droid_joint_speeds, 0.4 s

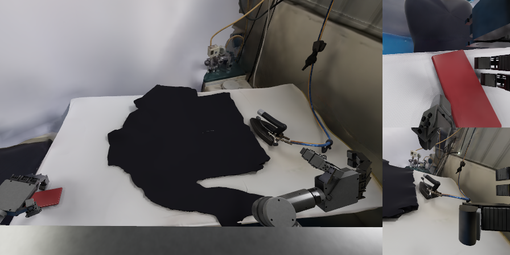R joints -111 105 -142 105 52 117 128, 361 -430 257, 94 -1 -34, 12 94 31, 124, tips -60 -28 152, -103 -170 146, -79 -190 142, -6 -90 64. L joints -56 -78 -138 78 -130 -54 -45, 308 627 26, -8 13 -99, 91 41 -2, 65, tips -57 72 136, -72 153 129, -41 158 128, -11 105 32. Torso joints 96. Base. Camera 58 -1 775, 64 0 -77, 0 -100 0

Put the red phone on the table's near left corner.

[0.00, 0.00, 0.00, 0.00, 0.00, 0.00, 0.00, 0.00, 0.000, 0.000, 0.000, 0.000, 0.000, 0.000, 0.000, 0.000, 0.000, 0.000, 0.000, 0.000, -0.01, 0.00, 0.00, -0.04, -0.01, -0.02, 0.02, 0.33, -0.003, -0.014, 0.008, -0.007, 0.013, 0.002, -0.033, 0.068, 0.003, 0.000, 0.000, 0.000, 0.000, 0.000, 0.000, 0.000]
